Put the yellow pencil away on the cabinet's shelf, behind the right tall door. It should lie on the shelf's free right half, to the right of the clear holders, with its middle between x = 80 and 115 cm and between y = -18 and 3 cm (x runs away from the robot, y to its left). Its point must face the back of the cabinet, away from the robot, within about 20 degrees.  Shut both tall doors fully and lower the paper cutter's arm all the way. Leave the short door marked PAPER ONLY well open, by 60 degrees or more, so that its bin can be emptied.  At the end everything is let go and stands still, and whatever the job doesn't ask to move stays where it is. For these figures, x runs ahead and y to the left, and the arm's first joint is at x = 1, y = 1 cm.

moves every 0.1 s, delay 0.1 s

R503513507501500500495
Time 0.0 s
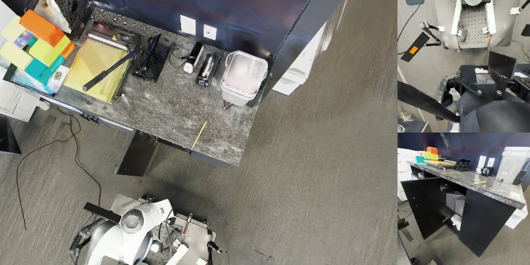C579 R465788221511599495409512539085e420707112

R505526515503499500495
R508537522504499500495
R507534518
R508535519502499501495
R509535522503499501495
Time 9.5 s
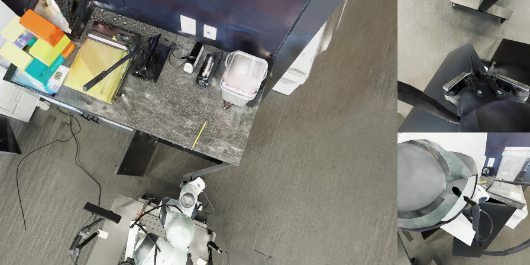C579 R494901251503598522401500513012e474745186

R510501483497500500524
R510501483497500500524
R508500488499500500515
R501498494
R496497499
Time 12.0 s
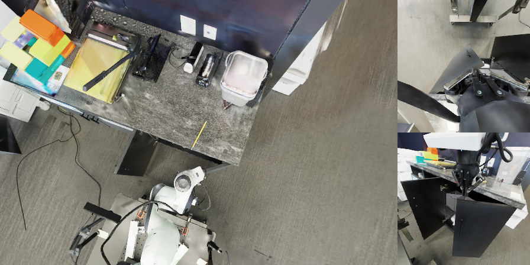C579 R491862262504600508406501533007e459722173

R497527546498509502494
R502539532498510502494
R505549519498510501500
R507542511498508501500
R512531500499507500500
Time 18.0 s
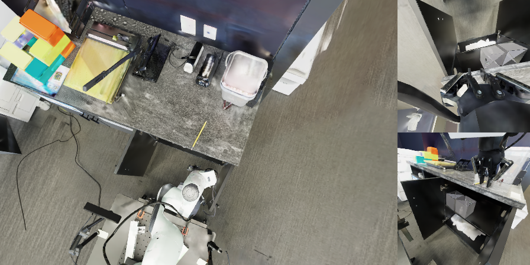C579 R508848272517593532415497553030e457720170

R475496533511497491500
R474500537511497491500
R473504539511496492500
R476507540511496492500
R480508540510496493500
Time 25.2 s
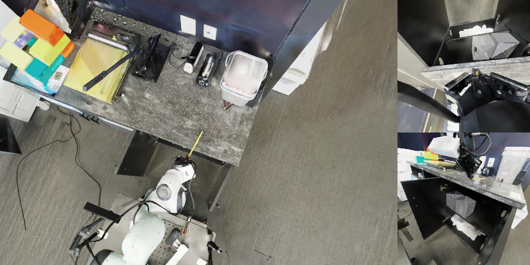C579 R490849283524585547412499547007e444721179

R483480454494497502494
R482478452494497502494
R481477449494497502494
R481477443494497502494
R483480453495497502494
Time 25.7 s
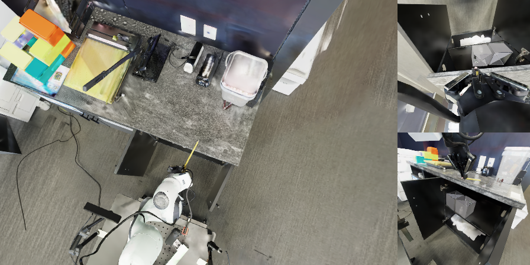C579 R485846270520589541411500546007e444715169

R483485450494497502494
R482491448492498503494
R485493456493498503494
R488505462492498504494
R492516467491498504494
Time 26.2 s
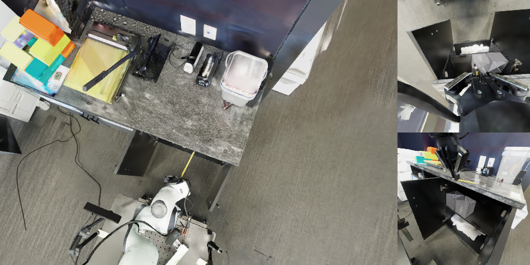C579 R480846257517593534410500544007e442710160

R497528476490497505494
R501537485490497505494
R503544494490497505494
R506548502491498505494
R508550508491498505494
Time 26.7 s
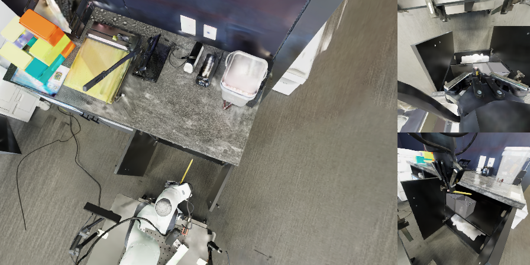C579 R480857249511597523409501542007e445713164

R509550511492498505494
R507535509494498504494
R507534511496498503494
R508533511497498502494
R508537512498498502494
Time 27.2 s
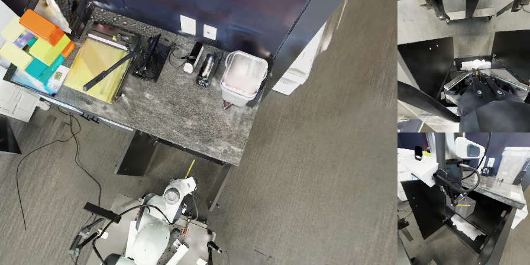C579 R483876252507599514409501542007e452724178

R507527510
R510530512
R513532515502498500494
R515536517503498500494
R512528514502498500494
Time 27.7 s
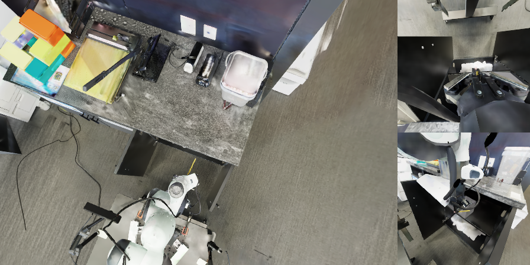C579 R485887256506599513409500541007e457733186

R513531515503498499494
R514532517503498499494
R515535519504498498494
R513527515503498499494
R515529516503498498494
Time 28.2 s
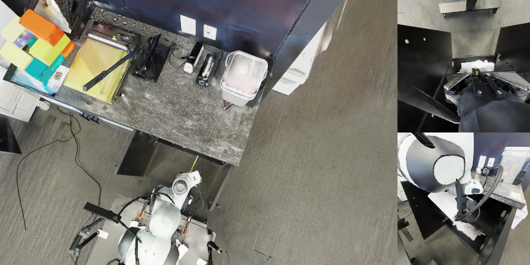C579 R489901261507599516409500541007e461745194

R516531518504498498494
R518534521504498498494
R515525517503498498494
R516527520504498498494
R517527524505498497494
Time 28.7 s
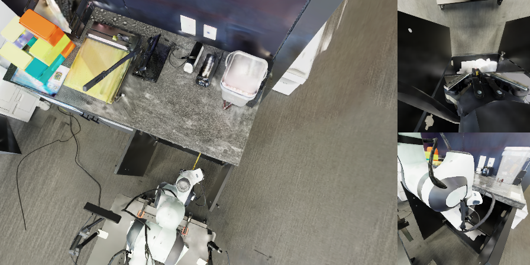C579 R493913266508598518409500541007e465758199

R519529528506498497494
R520531533507498496494
R521532536508498496494
R522532539509498496494
R523530541509498495494
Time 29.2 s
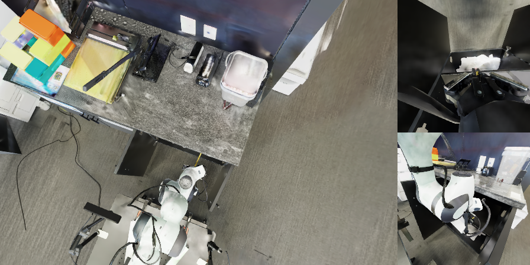C579 R498927276511596526409499541007e466775203

R523528544510498495494
R522526546510498495494
R518516537508498496494
R516516537508498496494
R515514536508498496494
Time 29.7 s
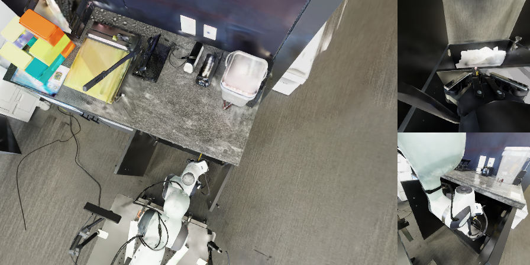C579 R503937286514593533409500541007e467792203

R514514536507498496494
R513513533507498497494
R511512528505498498494
R509511524503498498494
R509508520
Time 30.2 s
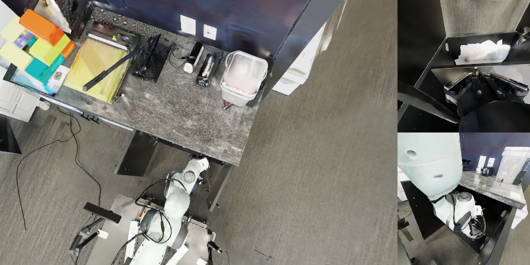C579 R507944294517590539409500540007e466806201

R508504518
R507502517
R505501516
R504502515
R503503514
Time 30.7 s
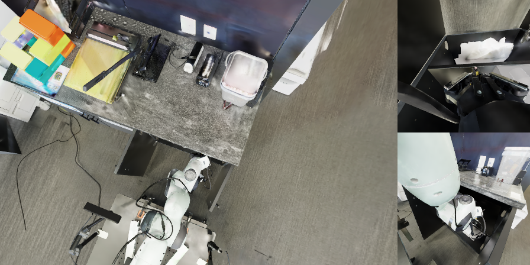C579 R509948298518590541409500541007e464815199

R502502511
R501500509
R501498507
R500497506
R500496506
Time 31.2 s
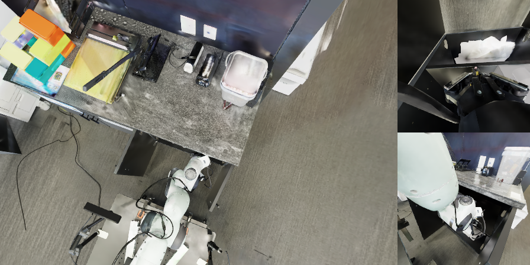C579 R509949300519589541409500541007e463819197

R500496506
R500496505
R500497504
R500498502
hold
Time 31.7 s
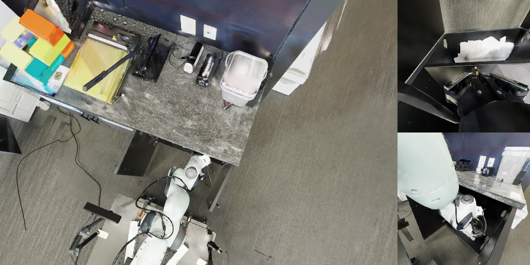C579 R509948301517590541408500539007e463819197

hold
hold
R500499500500500500519
R500499500500500500519
R500499500500500500519
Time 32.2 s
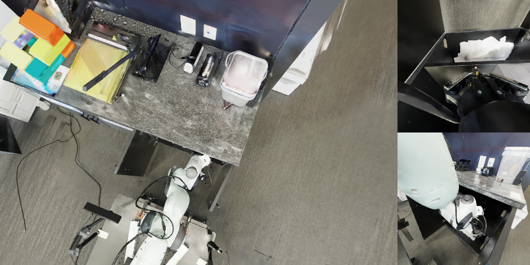C579 R509948301517590541408500539017e463819198

R500499500500500500509
hold
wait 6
R496487491
R493476482
R487464465496500502500
